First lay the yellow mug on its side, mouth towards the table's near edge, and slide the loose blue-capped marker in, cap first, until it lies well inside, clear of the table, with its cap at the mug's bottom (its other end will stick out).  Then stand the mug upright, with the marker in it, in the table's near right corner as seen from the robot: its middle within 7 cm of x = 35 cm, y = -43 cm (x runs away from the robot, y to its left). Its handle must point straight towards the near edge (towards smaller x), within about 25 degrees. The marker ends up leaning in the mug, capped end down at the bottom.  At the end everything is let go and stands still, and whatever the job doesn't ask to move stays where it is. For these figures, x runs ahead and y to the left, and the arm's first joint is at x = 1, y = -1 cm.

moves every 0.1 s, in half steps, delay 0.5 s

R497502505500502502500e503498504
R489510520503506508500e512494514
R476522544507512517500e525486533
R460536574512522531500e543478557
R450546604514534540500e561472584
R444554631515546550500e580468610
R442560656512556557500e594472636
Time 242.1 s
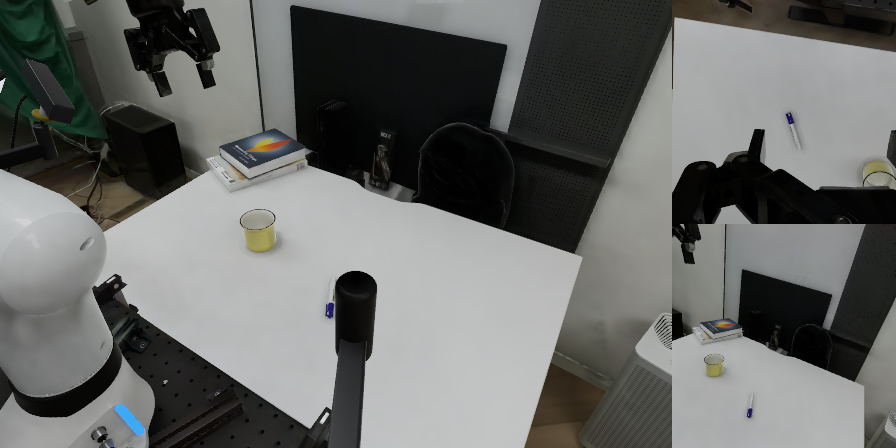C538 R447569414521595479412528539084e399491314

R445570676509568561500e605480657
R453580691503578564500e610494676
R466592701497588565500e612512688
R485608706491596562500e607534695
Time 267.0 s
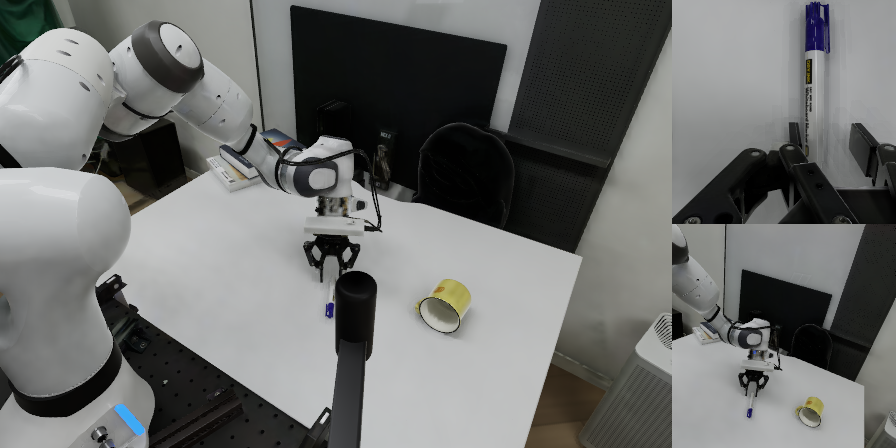C538 R499700449496594465400499508038e428563415

R502494500
R498490500
R496492499
R493494497
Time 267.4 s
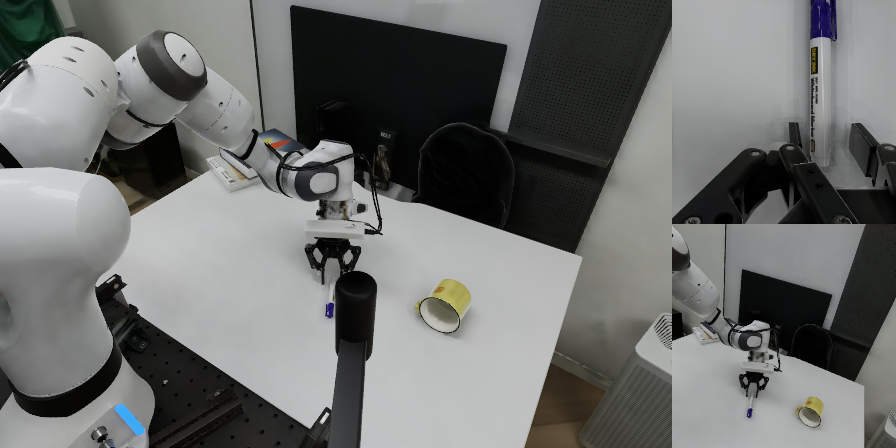C538 R501704451497594466400500508038e429566415

R492494497
R492494497
R491494495
R493494495
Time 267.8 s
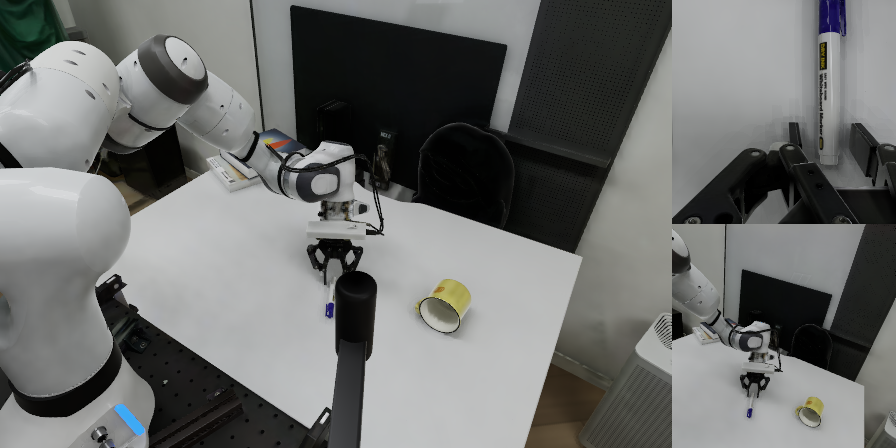C538 R502704451498594466400501508038e429568415

R495494495
R497494494
R497494494
R497496494
R497496496
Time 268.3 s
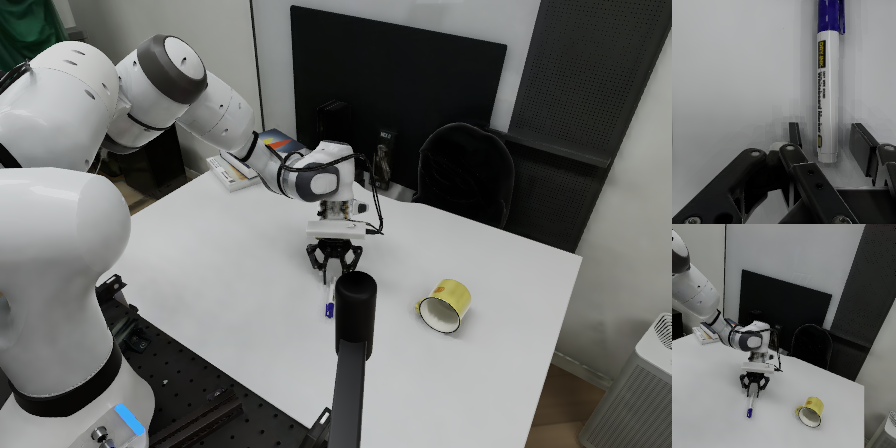C538 R501704451498594466400501508038e429568415

hold
hold
hold
hold
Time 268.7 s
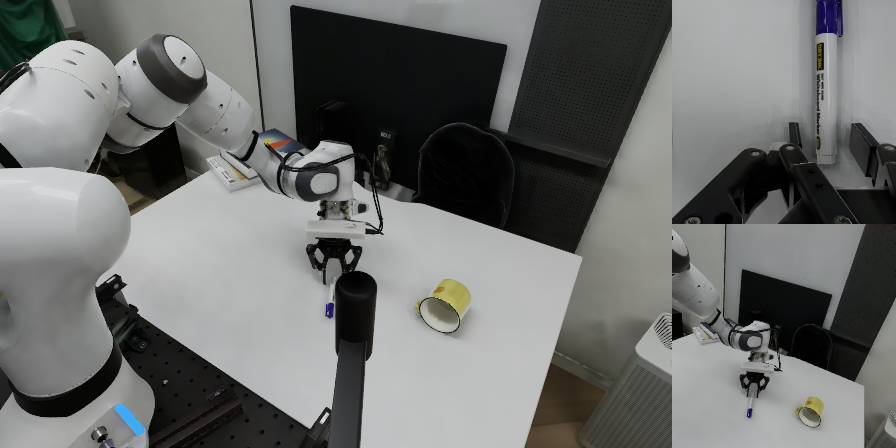C538 R501704451497594466400500508038e429567415

hold
hold
R500502500500498500462
R500502500500498500462
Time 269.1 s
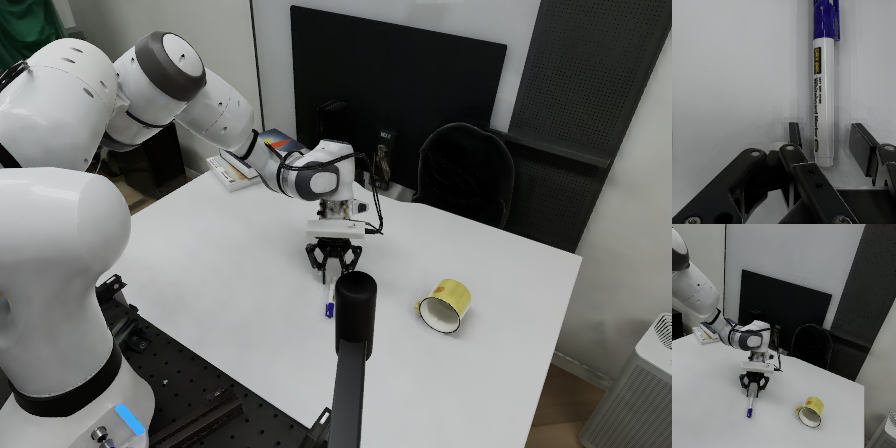C538 R501703450497594466400500509038e429566416

R500502500500498500463
R500502500500498500479
R500502500500498500486
R500502500500498500486
R502502500500498500486
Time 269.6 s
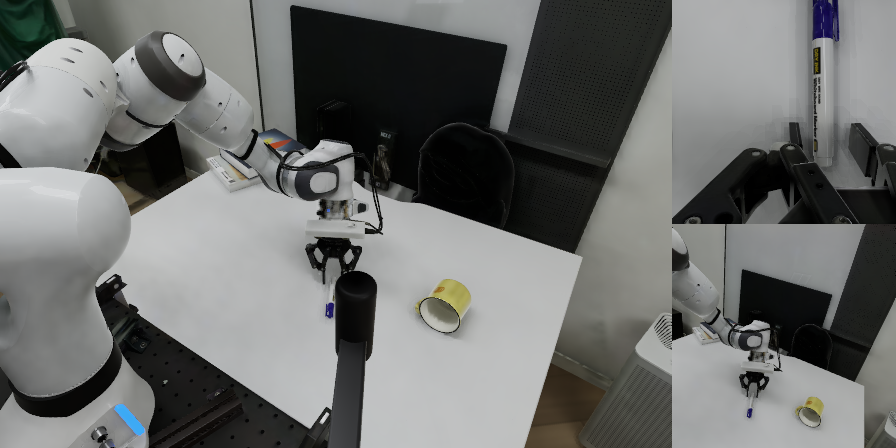C538 R501703450497594466400500509021e428566416

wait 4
R502468500
R502432500
R502398500
R500372498
R495396495
R491430491
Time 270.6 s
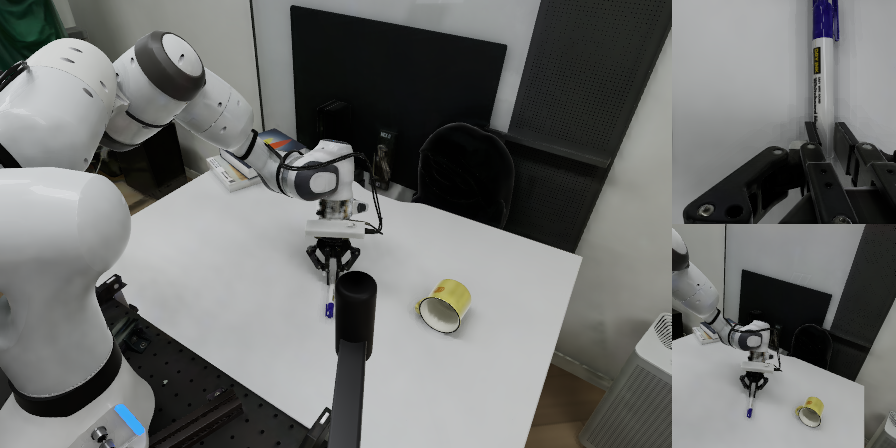C538 R500703451497594466400500508015e428565415

R494464487
R500486484
R502494486
R503494493
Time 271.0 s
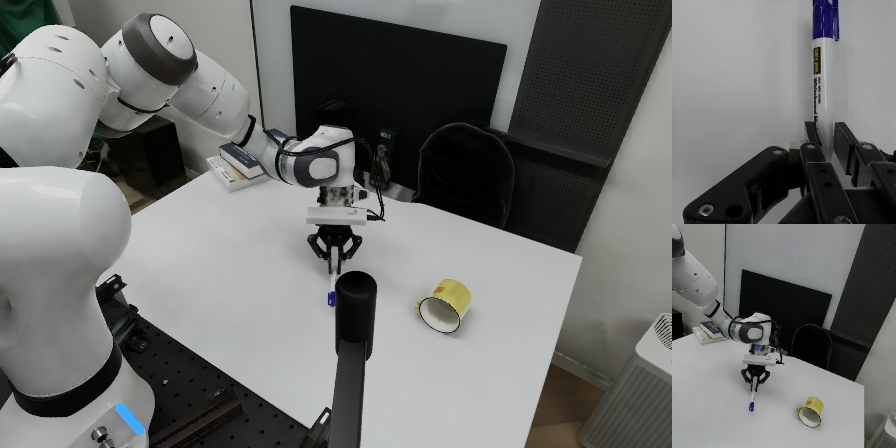C538 R502690452498594467400501507015e426559415

R504492499
R503492504
R503494504
R501496504
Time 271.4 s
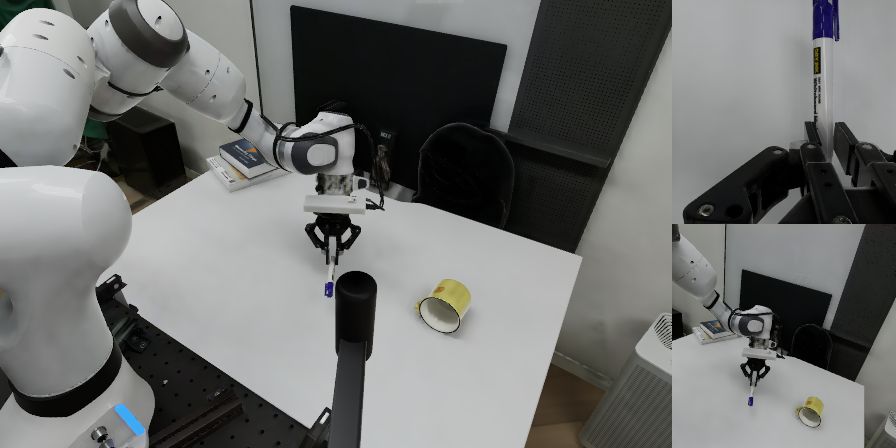C538 R500687451497594467400500508015e425554415

R501498504
hold
hold
hold
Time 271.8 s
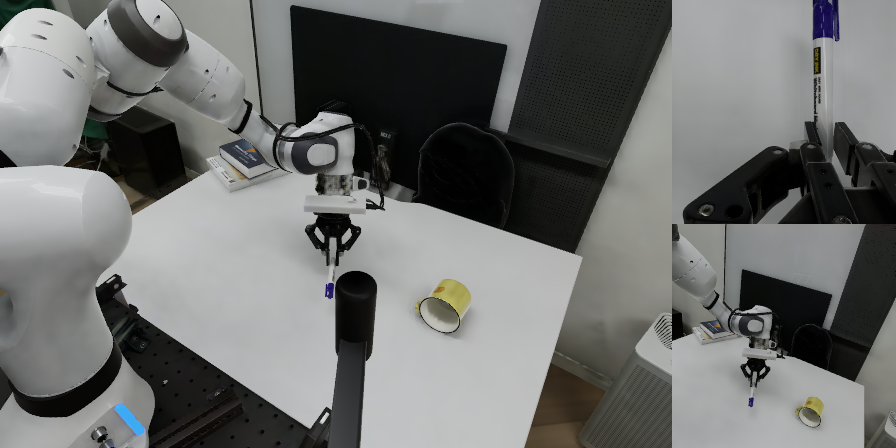C538 R501686450498594466400500507015e425553415

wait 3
R502502500500506500490e508502499
R505506491502516502490e514500500
R511514480504534501490e528500498
R517522465508556503490e544496496
R522530454513578504490e557494492
R524536442515598506490e571490488
R525538434515614508490e580486482
R524536430516630510490e588482477
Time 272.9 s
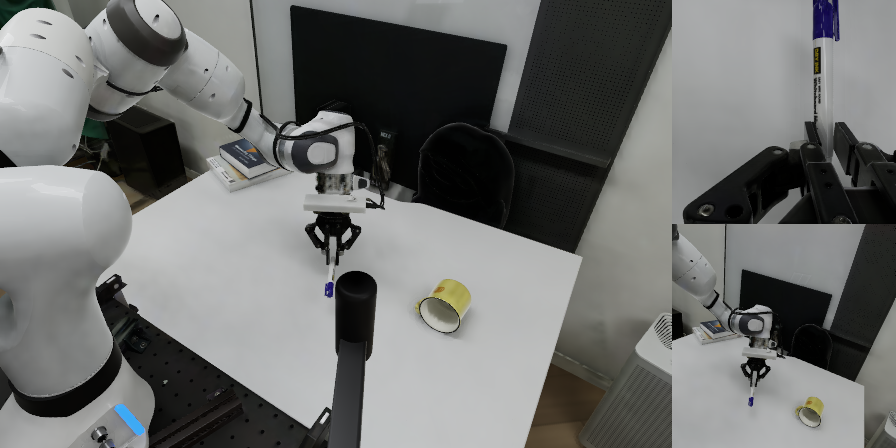C538 R501686449497594465401501512015e426553414

R524532430514642512490e593476470
R526526432512652514490e598472462
R531518433511660519490e599468455
R537512432509666523490e600466449
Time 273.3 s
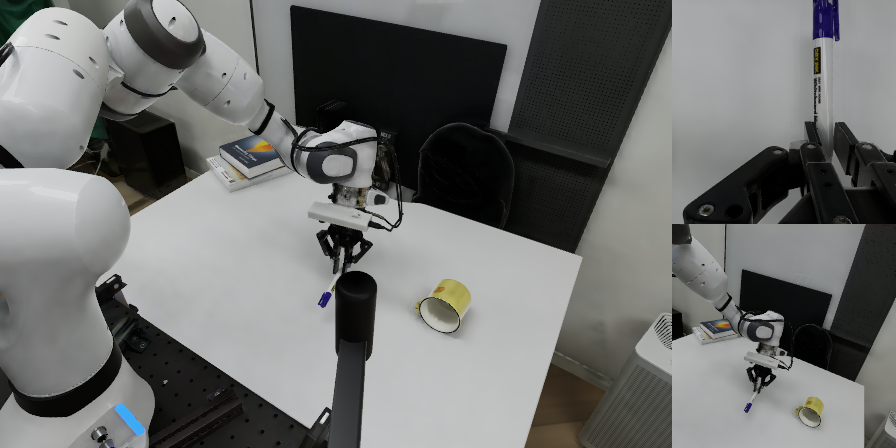C538 R506690441483595474414499551015e434553413

R543508431508670527490e599466441
R548502428507672531490e596464436
R552498426507670533490e591464430
R556494423507666537490e584464427
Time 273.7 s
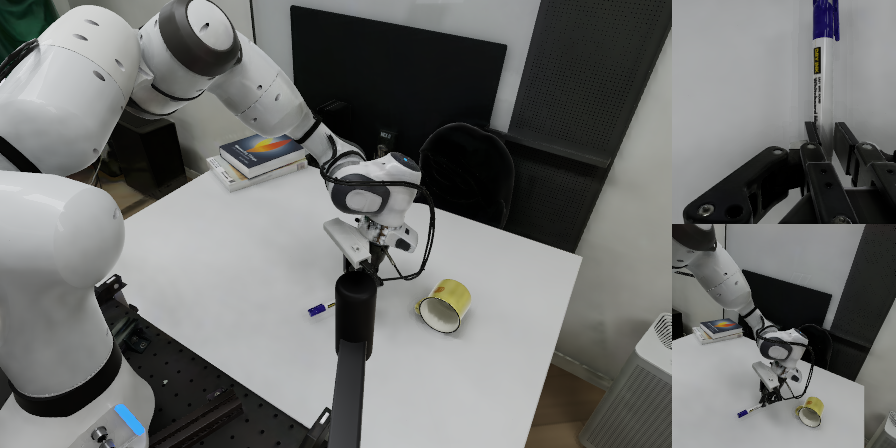C538 R512695429467594498471492595015e448552409

R557492421510662539490e578464426
R557490419510654541490e570466425
R555488417512644541490e564468426
R551488416514632538490e554470429
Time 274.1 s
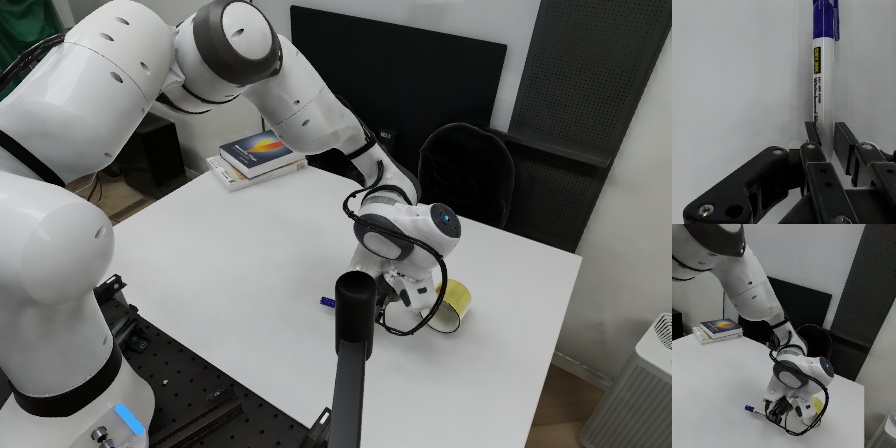C538 R521698418467589530554492584015e463550400

R545488419513620536490e547472435
R538488424513606533490e538474442
R529490435512590529490e529476449
R521490448511572523490e521480461
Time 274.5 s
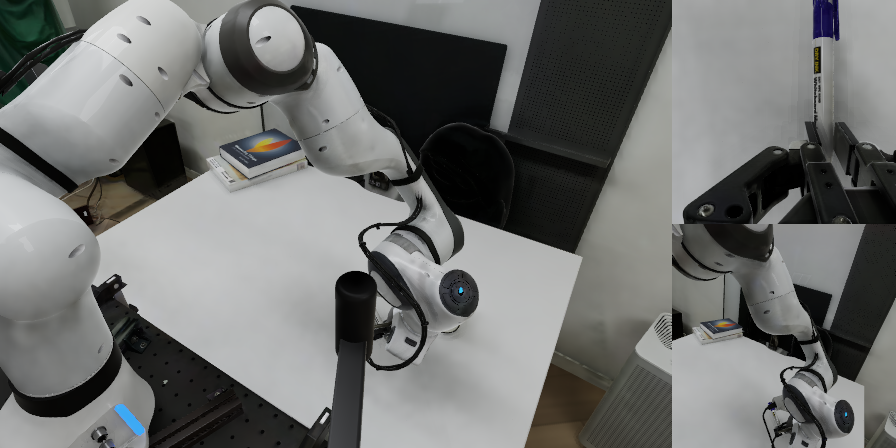C538 R531698405483582554598506521015e474547390

R511492464508552515490e512482472
R503494477505532509490e506486483
R496496486503520506490
R495498491501516504490
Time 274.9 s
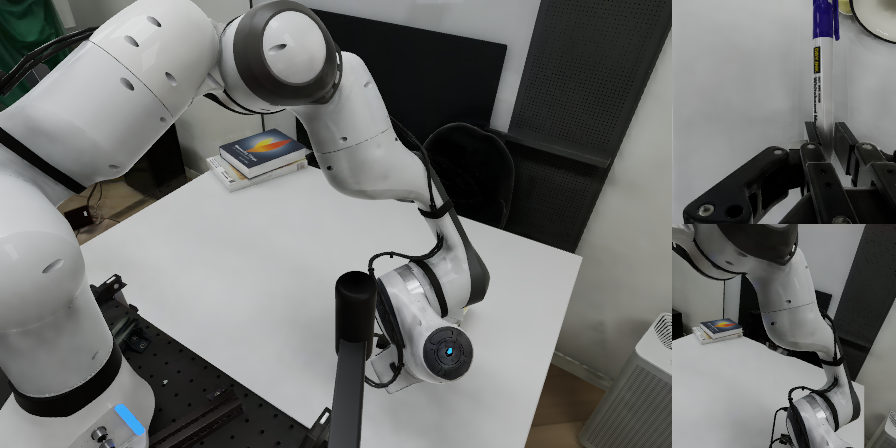C538 R539697394502577564593523470015e481545382

R495500491500514502490
R497500490500514500490
R496500488498512500490
R494500487498510500490
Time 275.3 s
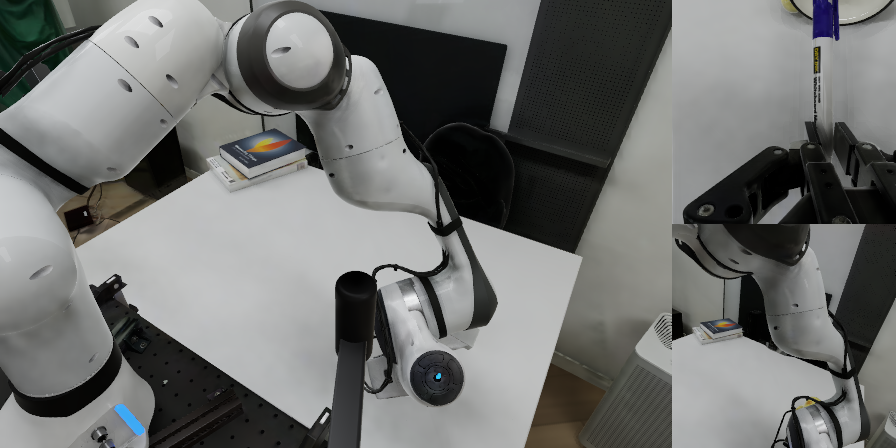C538 R540696391508575565585529456015e483544379

R497498490498506500490
R501498494
R504498497
R504500499
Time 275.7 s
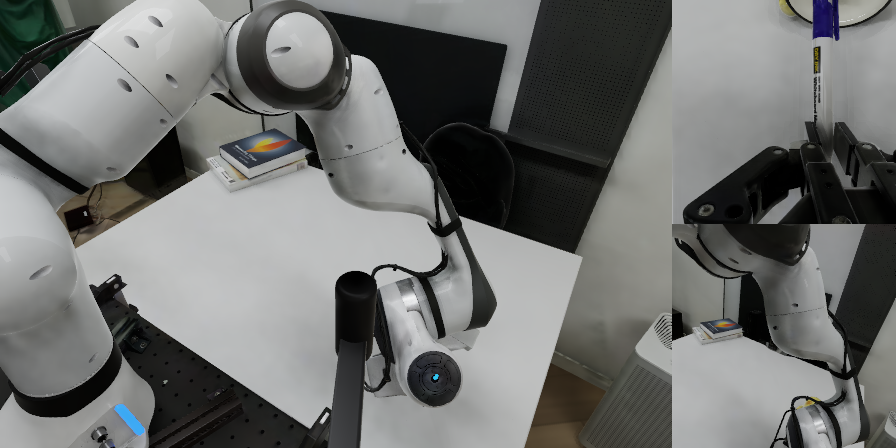C538 R540696391509575566583530454015e483544378

hold
hold
hold
hold
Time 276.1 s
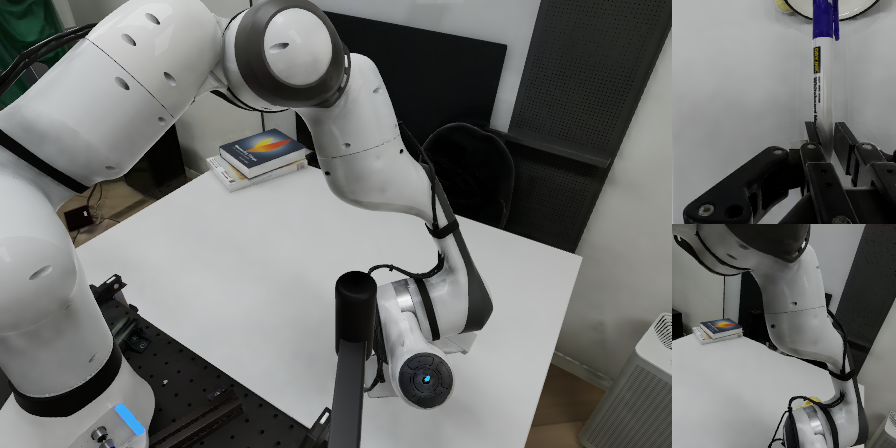C538 R540695389511575565582530451015e483543378

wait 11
R519508521493500505490
R537512545485498510490
R535514545485498510490
R539518559480498515490
R535526558476496518490
R531530548478496517490
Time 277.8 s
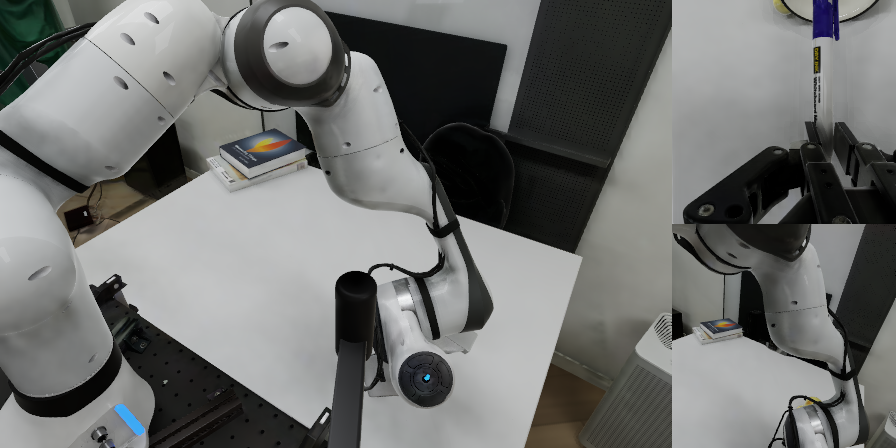C538 R540695390511575565582530451015e483543378

R531530544480498515490
R529532532480498513490
R526530525482498513490
R523526519483498510490
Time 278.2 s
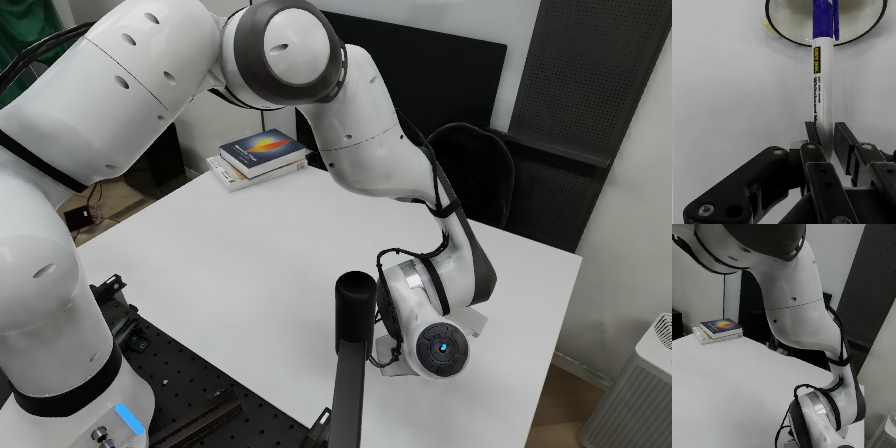C538 R546695397508580559580530448015e481544381

R520522515485498510490
R516520512485498508490
R511518506487498508490
R509516507489498506490
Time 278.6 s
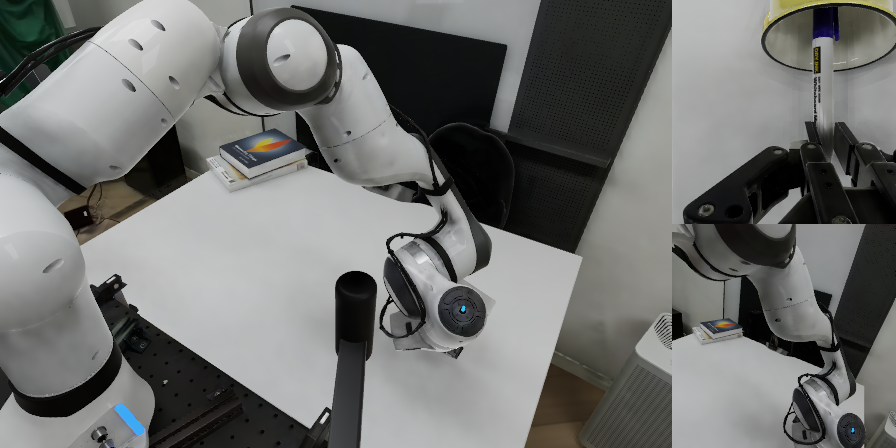C538 R550697405503584554578531446014e480548385

R509516509490498503490
R511516508492498503490
R509516507492496503490
R507514503492496503490
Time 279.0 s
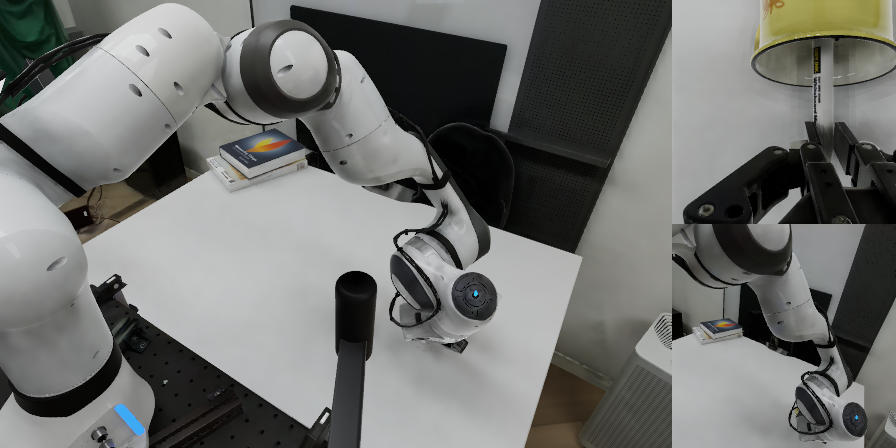C538 R553698407500586551577532445014e480551386

R502514502492498503490
R502512502492498503490
R502510500492498503490
R502510500492498503490
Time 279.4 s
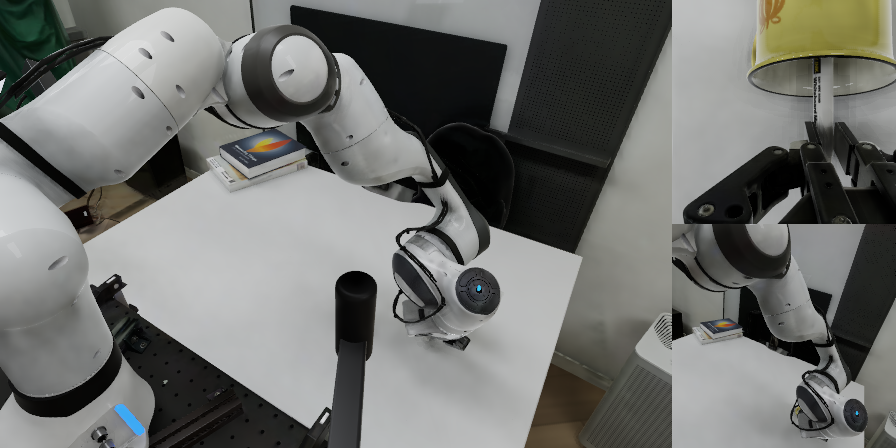C538 R554699409500587550577532445014e479552387

R500510500492498503490
R500508502494498503490
R498508502
R498504500
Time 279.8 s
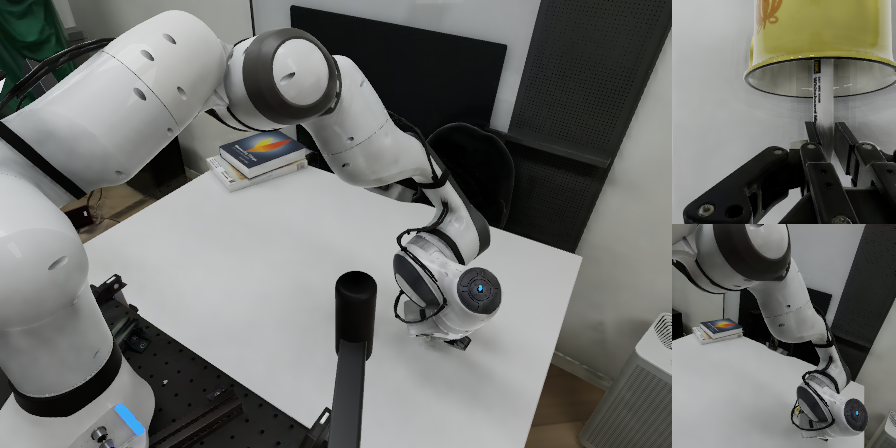C538 R555699409500587550578531445014e479553387

R500502500
hold
R500496498
R500496500
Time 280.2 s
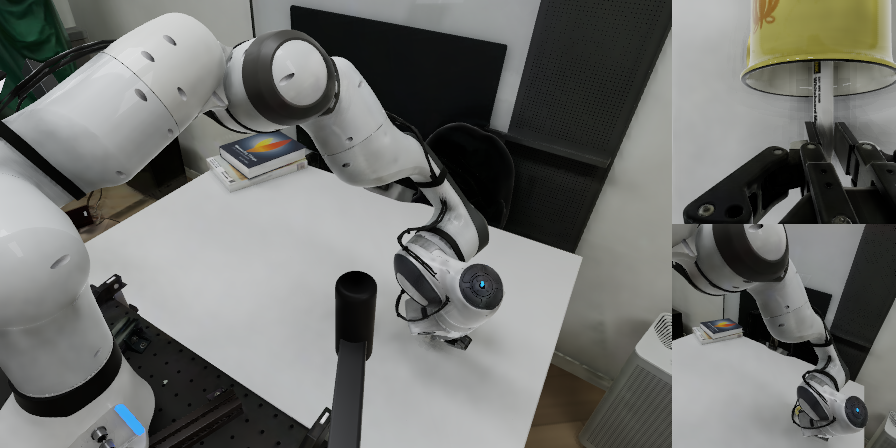C538 R555700409499588547578531445014e479554388

R500496500
R498496500
R498496500
hold
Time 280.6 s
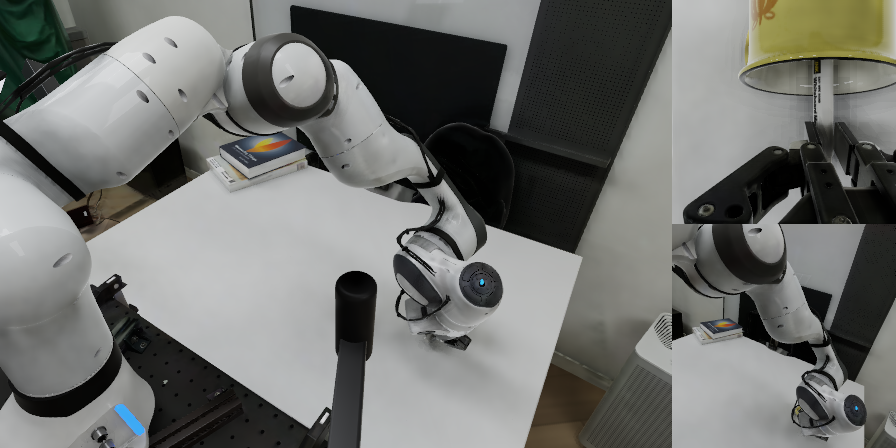C538 R555701409498588547578530445014e479555389

hold
hold
hold
hold
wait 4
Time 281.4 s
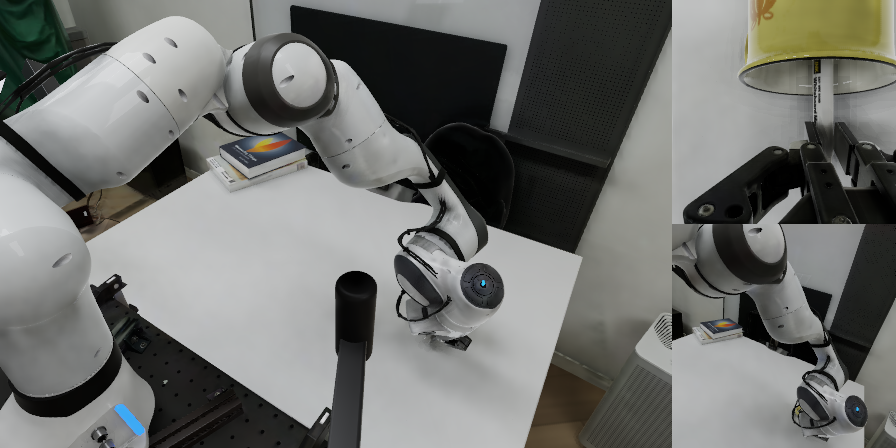C538 R555701409498588547578531445014e479555388

R498498502500500500514
R498498502500500500513
R498498502500500500513
R498498500500500500506
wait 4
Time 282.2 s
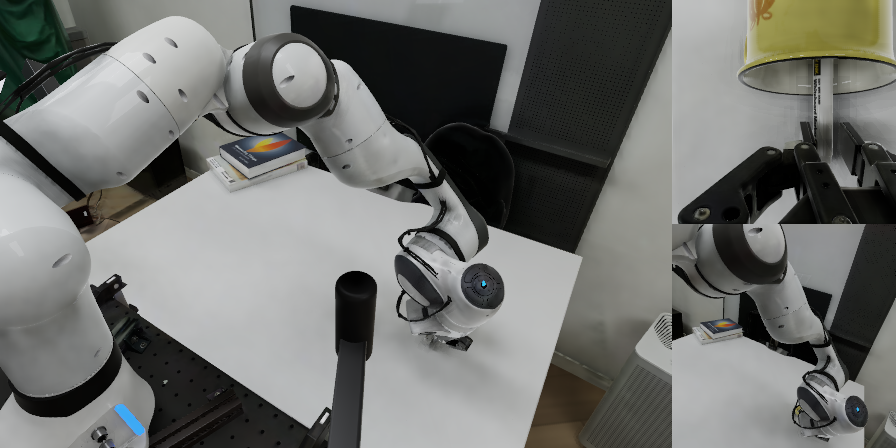C538 R555701409498588547578531445028e479555388

hold
hold
hold
R498470488504506501500
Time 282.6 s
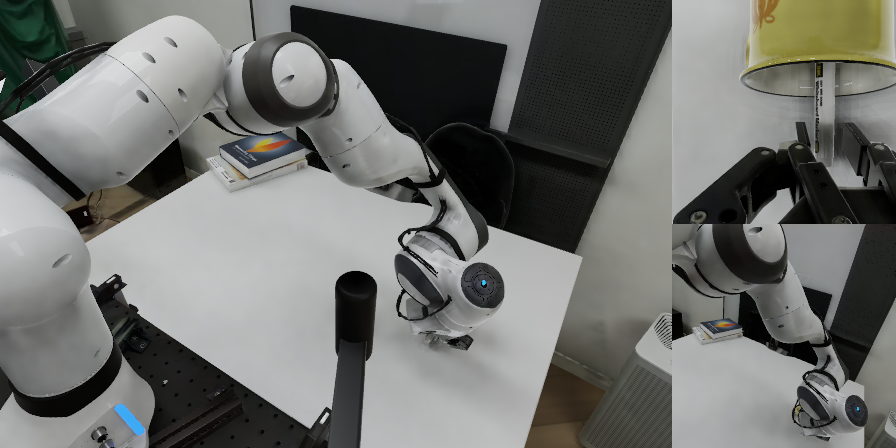C538 R555701409498588547578531445028e479554388

R499442478510510503500
R499424480519520505510
R498416486529528508510
R498420498536532509519
R495432509538536509509
R497446521537536507514
R498456531537536505506
R499468538537534505506
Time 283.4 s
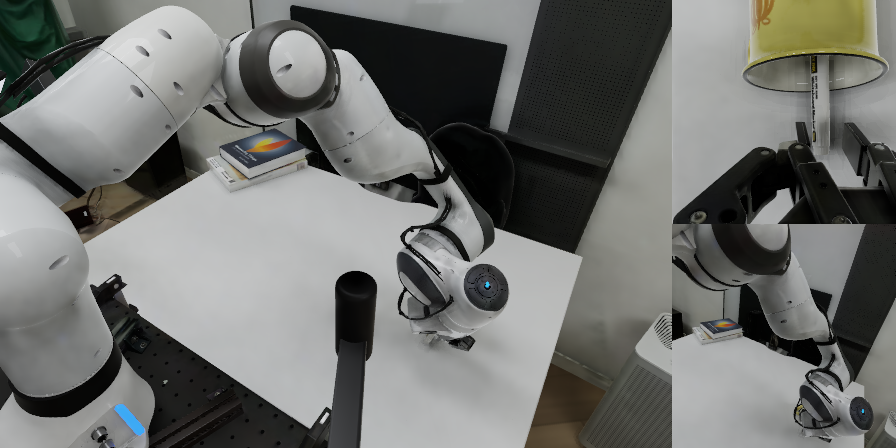C538 R555694407499585552573536442037e480549385

R502476544537534505500
R509488547535534505500
R513496549535536503500
R517508546524526501492
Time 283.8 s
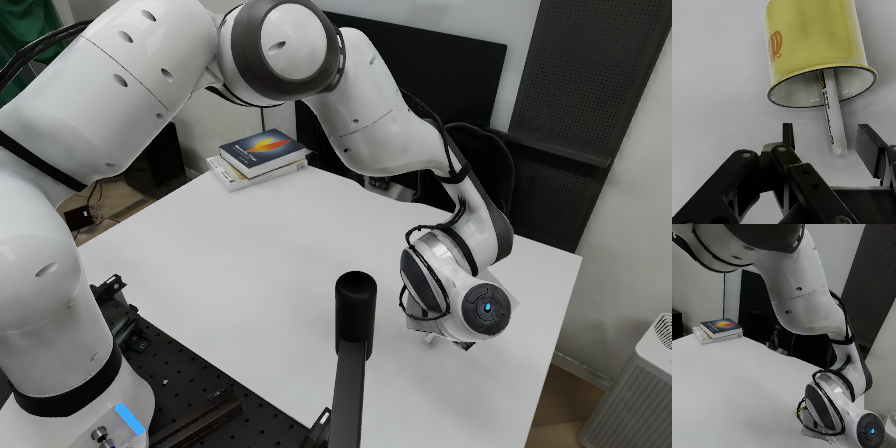C538 R555685408505575566560551438051e482542380

R518520540516516498492
R519528532507508495492
R522532527503506493500
R527536522501504494500
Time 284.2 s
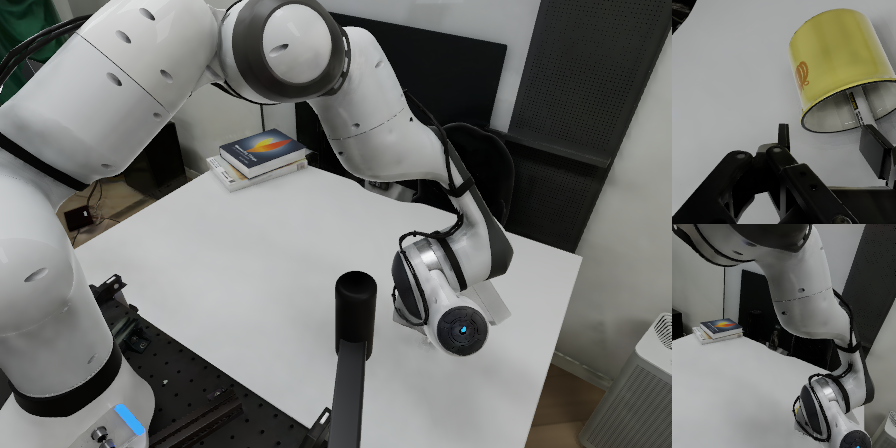C538 R554682416513563577546565439052e483540377

R529538520501504494500
R529538518499504494500
R527540516499506494500
R527540516499506494500
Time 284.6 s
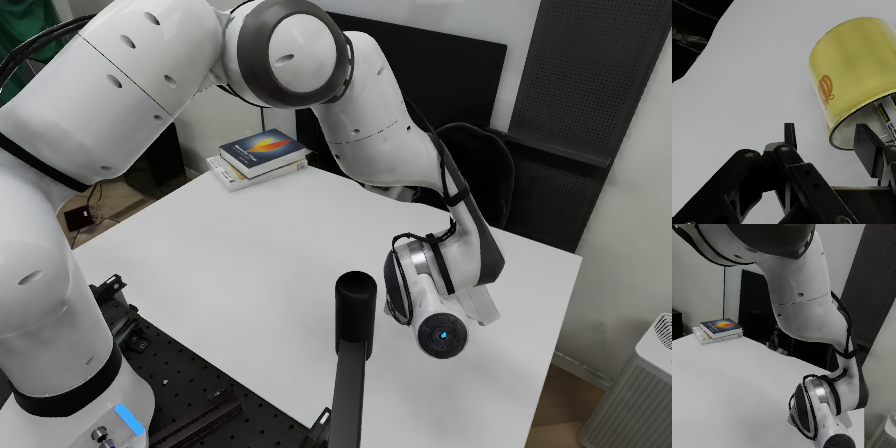C538 R553681422517558580542569441044e484541376

R526538512497506494500
R523534509497504494500
R523532505497504494500
R523530503497504494500
